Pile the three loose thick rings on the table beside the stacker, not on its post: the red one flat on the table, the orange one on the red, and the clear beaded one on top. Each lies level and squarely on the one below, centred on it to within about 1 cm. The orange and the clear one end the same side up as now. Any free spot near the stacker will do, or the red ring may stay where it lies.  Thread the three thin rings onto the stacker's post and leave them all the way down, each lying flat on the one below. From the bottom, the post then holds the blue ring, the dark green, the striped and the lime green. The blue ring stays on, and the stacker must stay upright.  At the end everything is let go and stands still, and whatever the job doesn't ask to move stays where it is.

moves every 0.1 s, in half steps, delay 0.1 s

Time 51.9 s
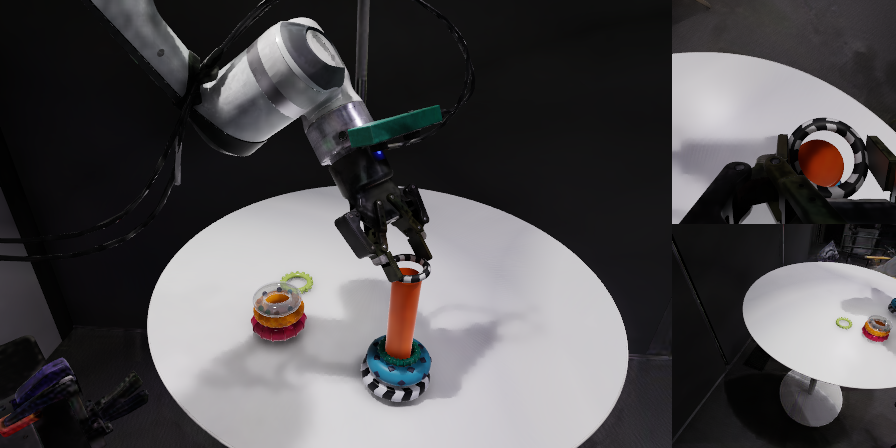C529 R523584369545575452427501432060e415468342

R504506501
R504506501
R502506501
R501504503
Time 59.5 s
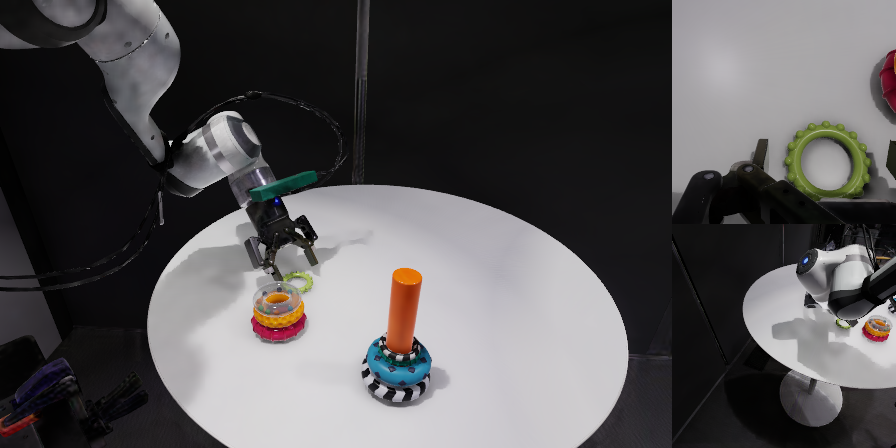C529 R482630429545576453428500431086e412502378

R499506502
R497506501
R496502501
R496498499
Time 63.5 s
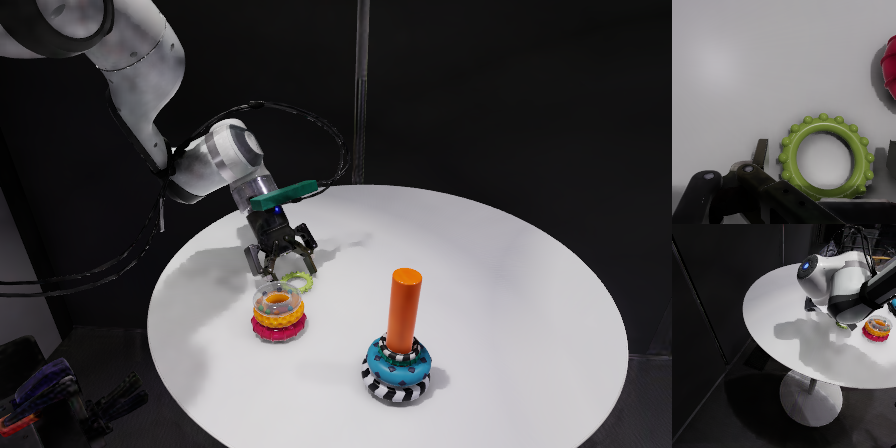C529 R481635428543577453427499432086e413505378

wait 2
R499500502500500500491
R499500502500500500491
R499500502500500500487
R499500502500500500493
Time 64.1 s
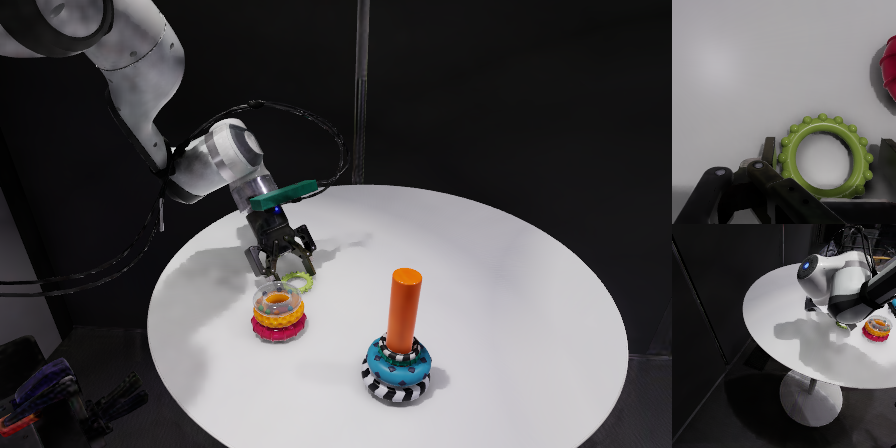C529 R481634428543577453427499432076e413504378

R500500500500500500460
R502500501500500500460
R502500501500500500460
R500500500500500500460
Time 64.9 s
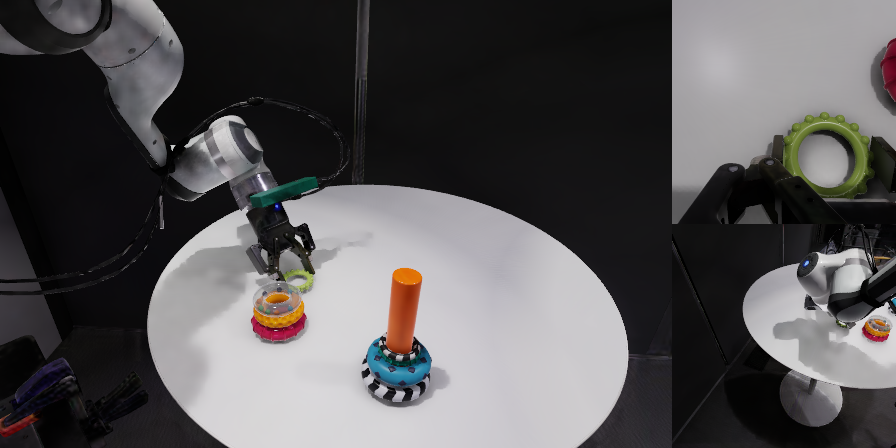C529 R481632429544577454427501432066e413502377

R529354444
R549354407495500503490
R567370372494500504490
R578384353494498506490
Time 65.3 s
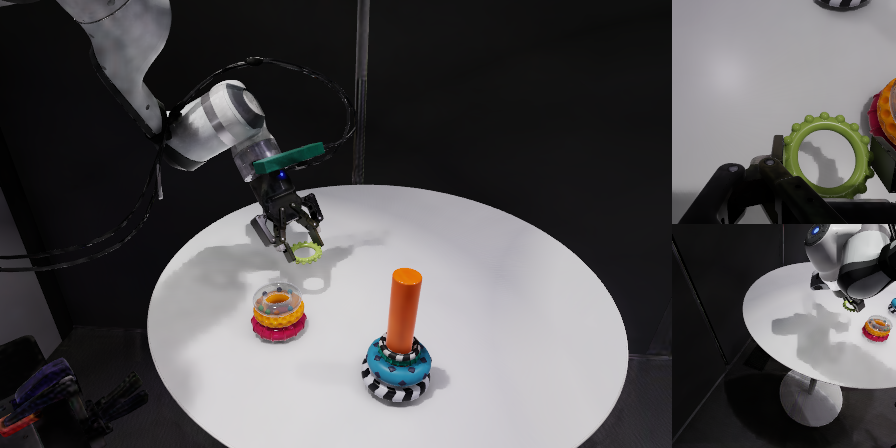C529 R487613425545576454426503433066e412490371

R580394352496498507490
R579398360498496506490
R577398367500494506490
R576398371500494506490
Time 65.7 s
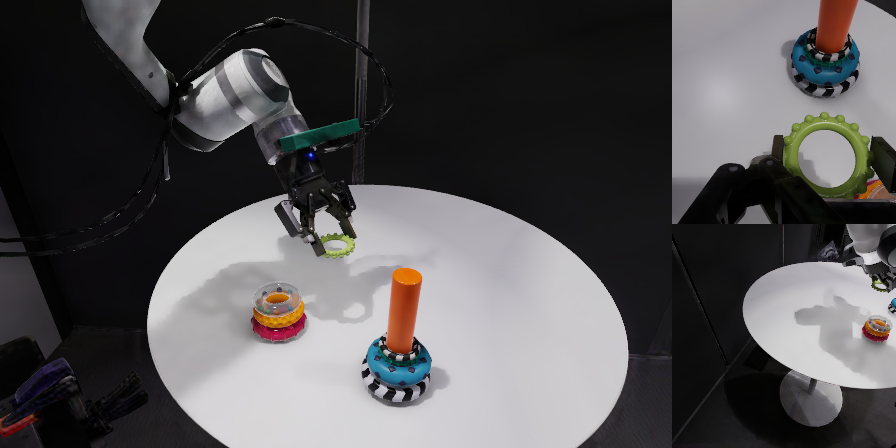C529 R502596403544575451425501434066e413477358

R575396373500494506490
R578396376501494504490
R580418379501494504490
R579442381501494504490
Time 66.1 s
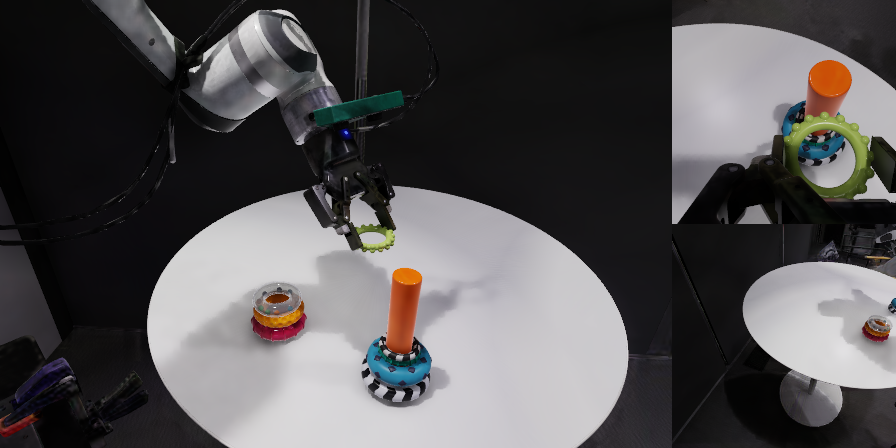C529 R515581384543576451425501434066e412469346

R558492414499494504490
R539534445499492504490
R518554478499492504490
R509558499499494504490
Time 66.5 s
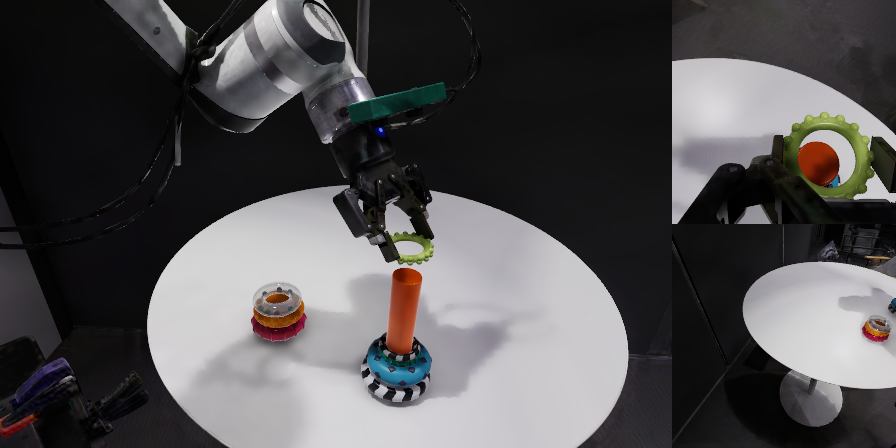C529 R523578369543576452425501434066e413466340

R510542508
R515524507
R517512506
R519504506
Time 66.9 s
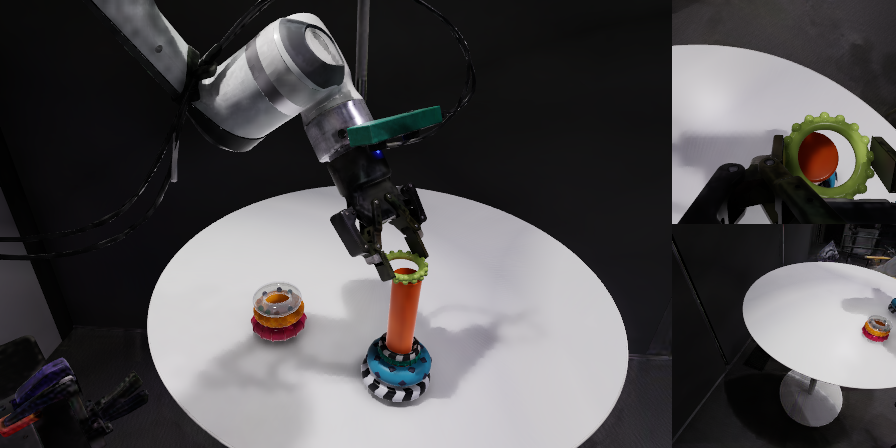C529 R522584369543577453426499432066e414467341

R519502506
R519502506
R517504506
R515504505
R511504506
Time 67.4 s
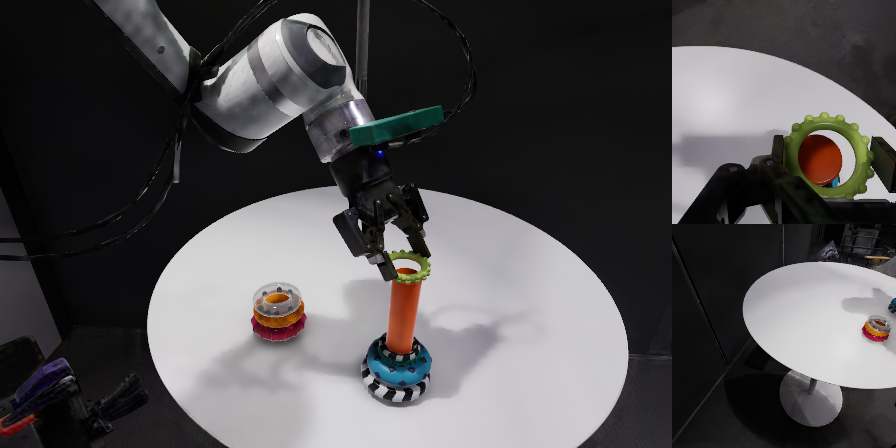C529 R523584369543577453427500432066e415467341

R506504506
R503502505
hold
hold
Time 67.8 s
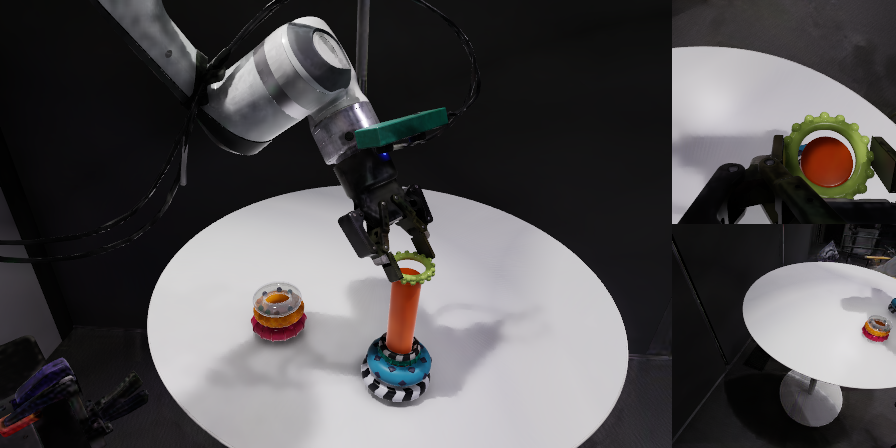C529 R524585370544577453427500432066e416468342

R497496497
R497496497
R497496497
R497496497
R497498497
R497498497
R497498497
R496498499
R496498499
R496498499
R496498499
R496498499
R497502497
R497506497
R497510497
R497516497
R497524497
R497532497
R498540499
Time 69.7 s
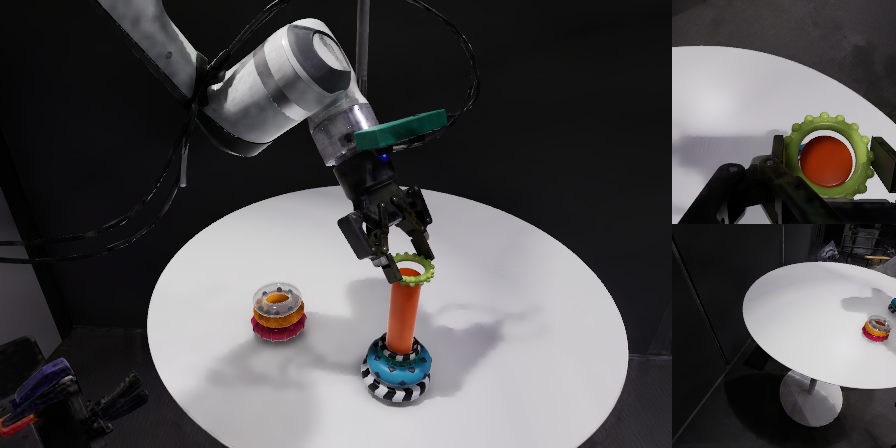C529 R524585370543577453426500432066e416469342

R501548503
R503562503
R505576504
R505592504
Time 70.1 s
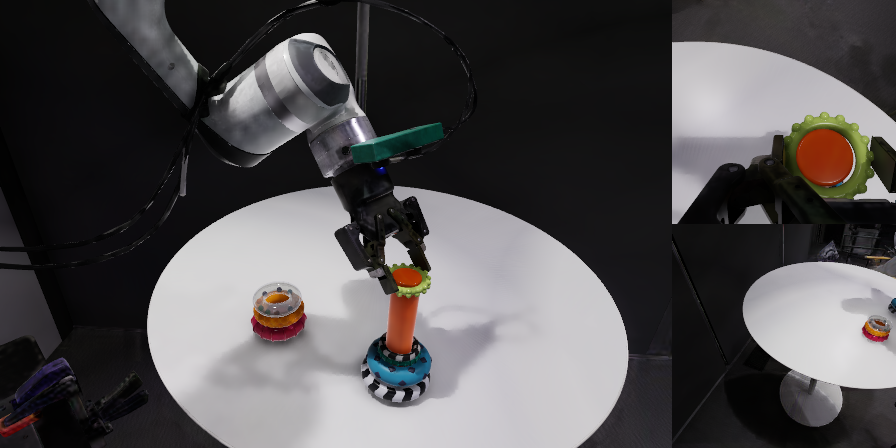C529 R523590369543576452426499433066e418470344

R506602502
R506606502
R508606501
R510596501
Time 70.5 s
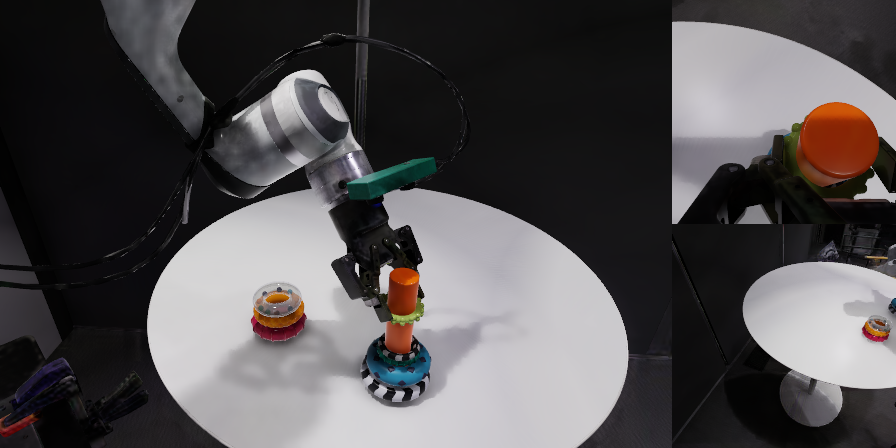C529 R522603369543576452426499433066e422475347

R512584502
R515558505
R519534506
R521518507
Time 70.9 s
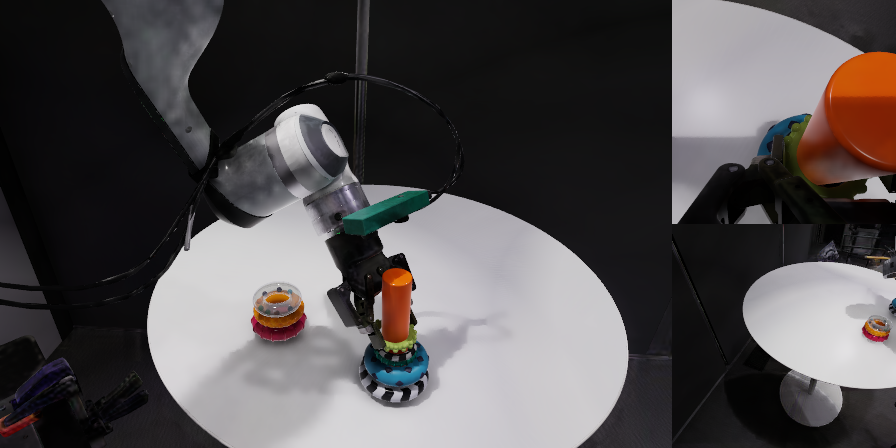C529 R521613368542577452426498433066e425480350

R519510506
R518510504
R516512503
R514512502
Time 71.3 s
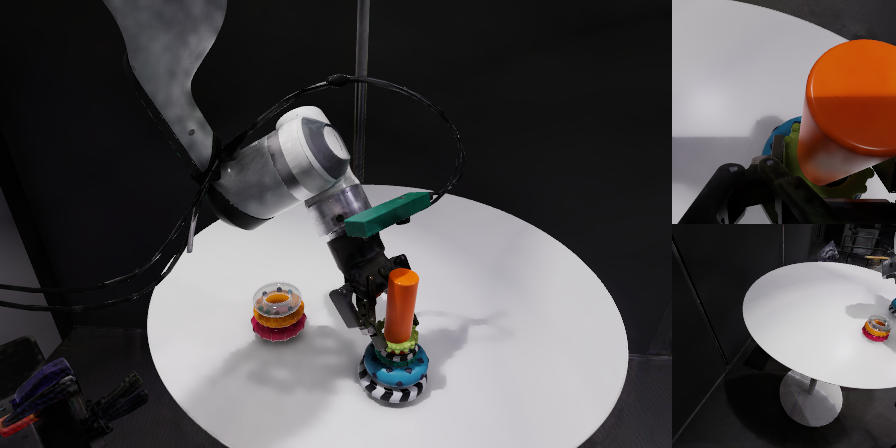C529 R522614369542577452426499433066e425480351

R510510503
R505506504
R503502505
R501498504
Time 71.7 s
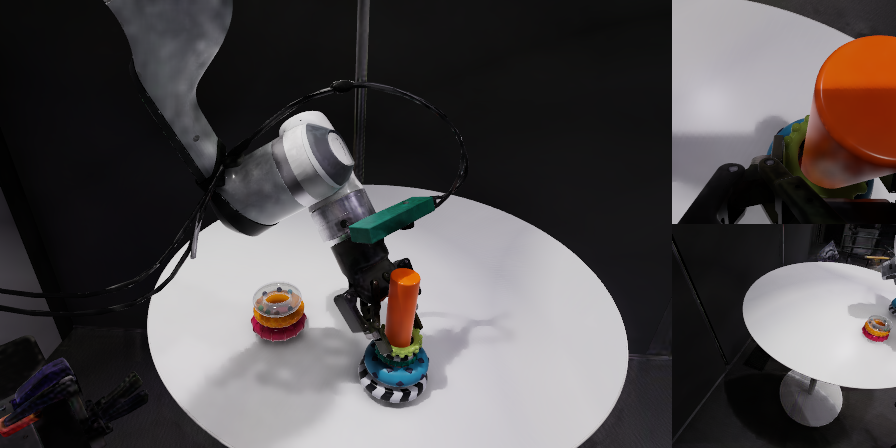C529 R523615368543577453426500432066e426482352

R499496502
R500496500
hold
hold
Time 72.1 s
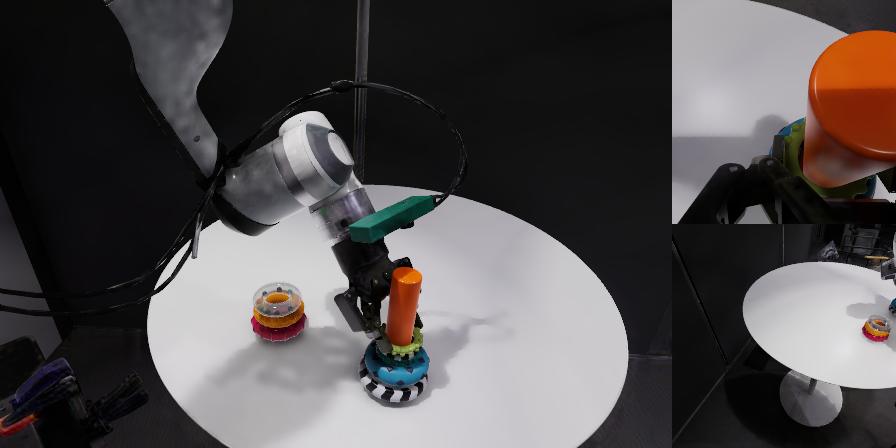C529 R523615369543577453427500432066e426482352

hold
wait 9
R498498499500500500521
R498498499500500500521
R498498499500500500521
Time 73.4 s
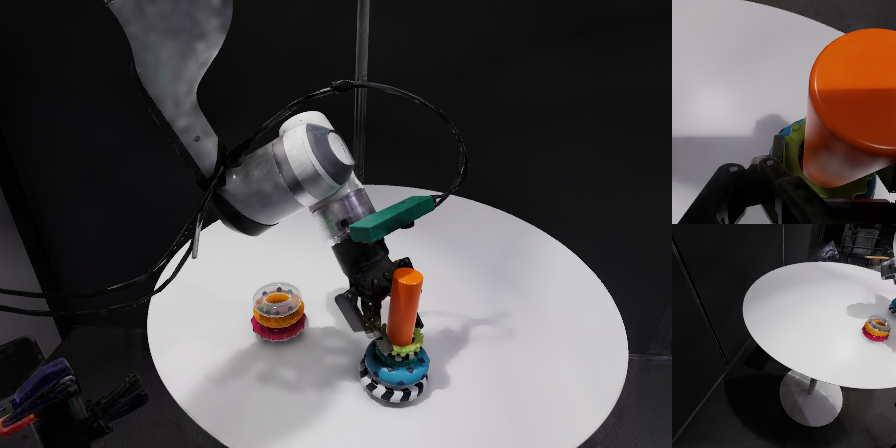C529 R523615369543577453427500432070e426482352

R498498499500500500513
R482484515
R467472531
R444452555
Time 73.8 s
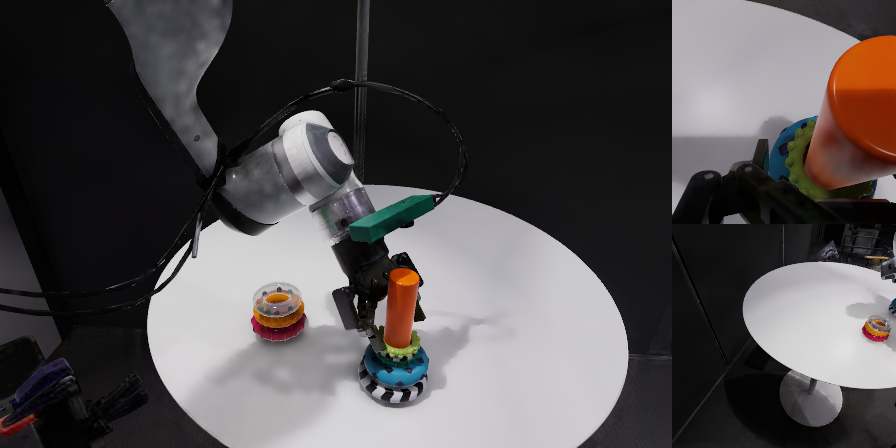C529 R523615370544577453427500432087e425481352

R423436569
R416436565
R417444553499504504500
R438464524498506506500
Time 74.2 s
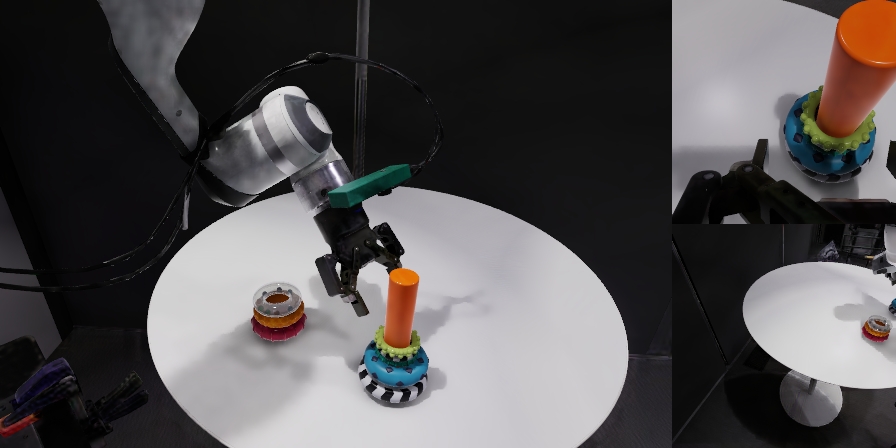C529 R517607381547576454428502430087e420478353

R458484501498506506500
R473498487500506506500
R480504483500506506500
R480504485500506506500
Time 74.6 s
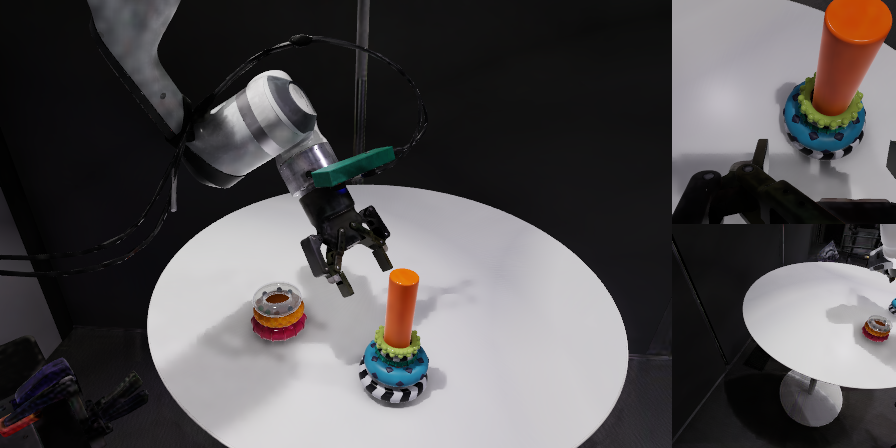C529 R512603385547576454429502430087e417475352

R482504486500506506500
R485502489501504504500
R490498492
R494498498
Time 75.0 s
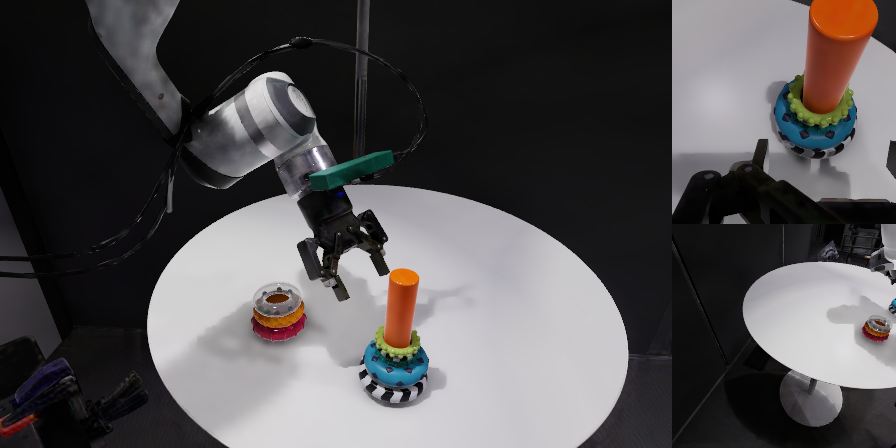C529 R511604383544576453427501432087e417475352

R496498501
hold
hold
hold
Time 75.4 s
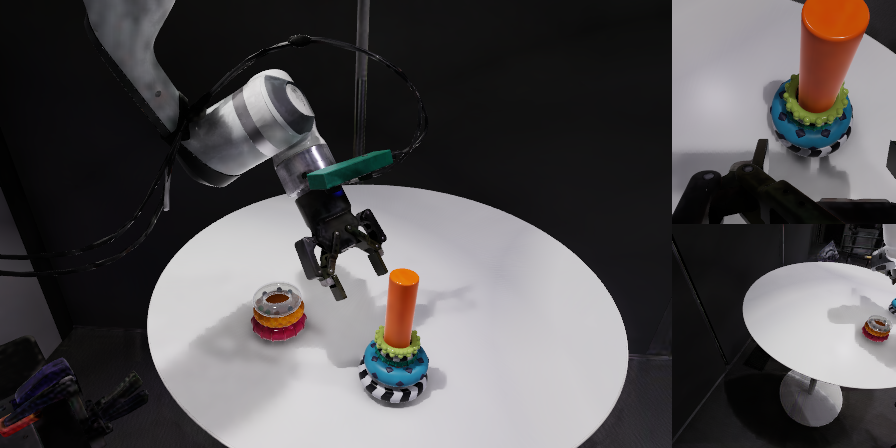C529 R510603383544577453426501432087e417474351

hold
hold
hold
hold
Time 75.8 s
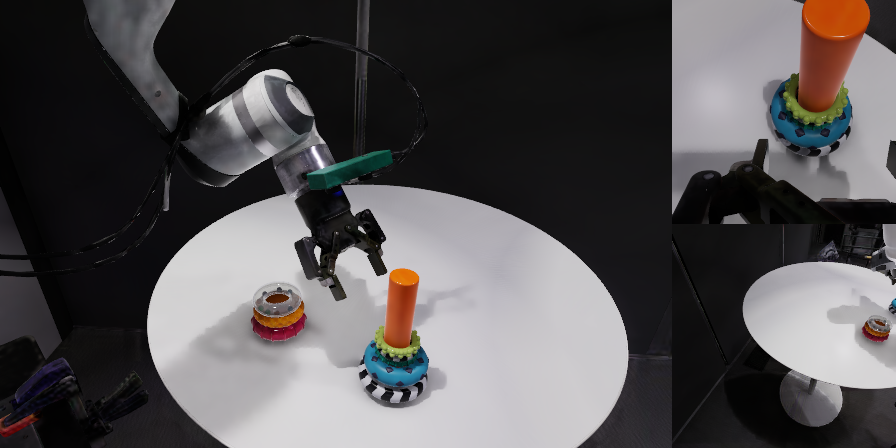C529 R510603383544577453427500432087e417474351

hold
hold
hold
hold
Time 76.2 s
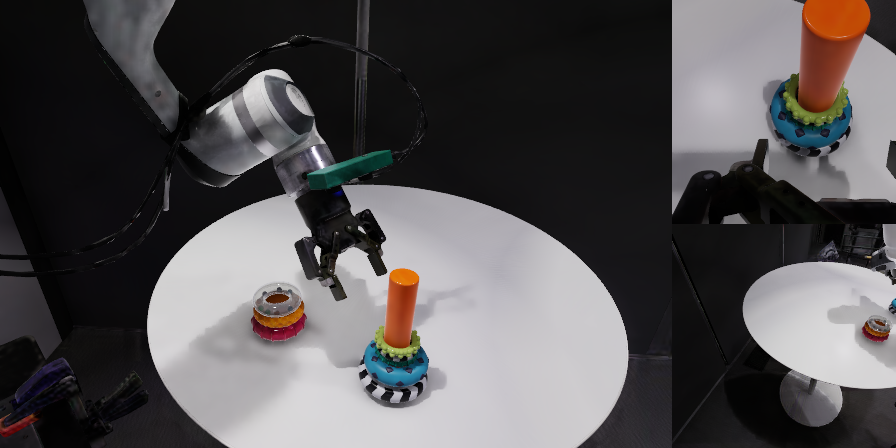C529 R510603383544577453427500432087e417474351

hold
hold
hold
hold
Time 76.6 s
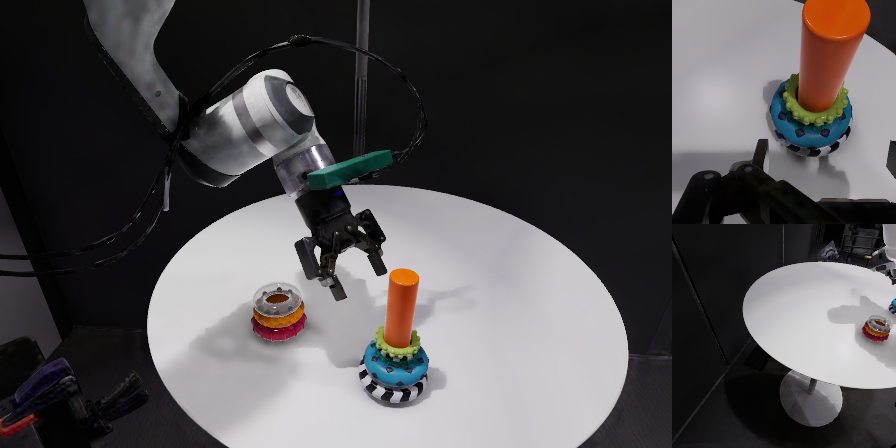C529 R510603383544577453427500432087e417474351

hold
hold
hold
hold
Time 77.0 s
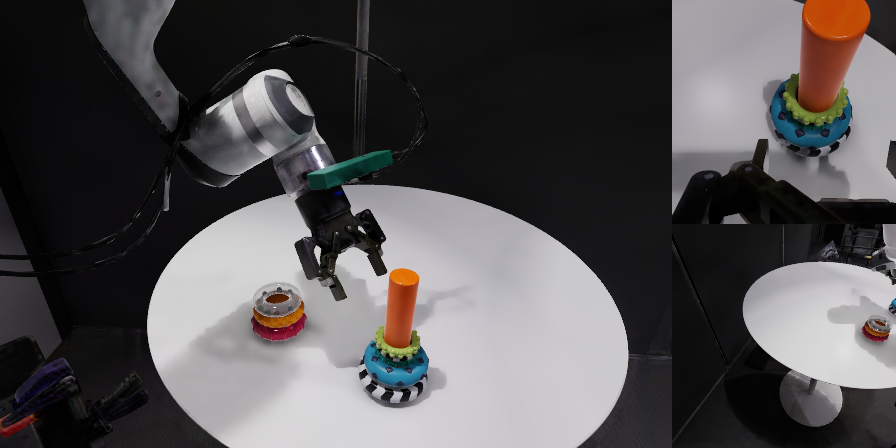C529 R510603383544577453427500432087e417474351

done
